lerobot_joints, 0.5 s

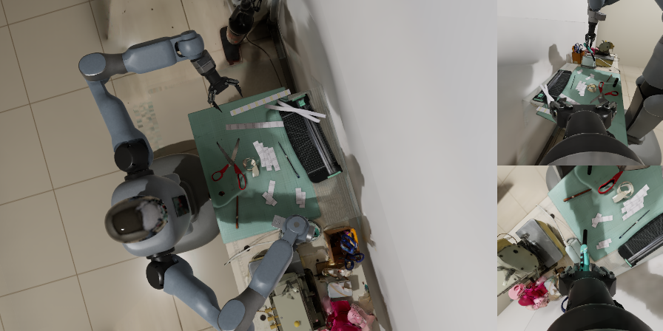R joints -105 -58 71 95 20 11 -68, 513 -224 205, 14 -15 -98, 58 82 -5, 33. L joints 122 -11 -90 -100 -51 10 72, 382 326 194, 28 -77 -58, -94 -35 0, 100. Camera 394 23 1987, -1 3 -100, 96 -28 -2
{"right_j1.pos": -105.2, "right_j2.pos": -57.8, "right_j3.pos": 71.1, "right_j4.pos": 94.6, "right_j5.pos": 20.5, "right_j6.pos": 11.2, "right_j7.pos": -68.1, "right_grip.pos": 32, "left_j1.pos": 122.1, "left_j2.pos": -11.4, "left_j3.pos": -90.4, "left_j4.pos": -99.7, "left_j5.pos": -51.2, "left_j6.pos": 9.9, "left_j7.pos": 71.7, "left_grip.pos": 97}

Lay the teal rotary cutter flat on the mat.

{"right_j1.pos": -109.4, "right_j2.pos": -57.3, "right_j3.pos": 70.7, "right_j4.pos": 93.7, "right_j5.pos": 25.7, "right_j6.pos": 15.2, "right_j7.pos": -66.4, "right_grip.pos": 0, "left_j1.pos": 122.1, "left_j2.pos": -11.4, "left_j3.pos": -90.4, "left_j4.pos": -99.7, "left_j5.pos": -51.2, "left_j6.pos": 9.9, "left_j7.pos": 71.7, "left_grip.pos": 98}
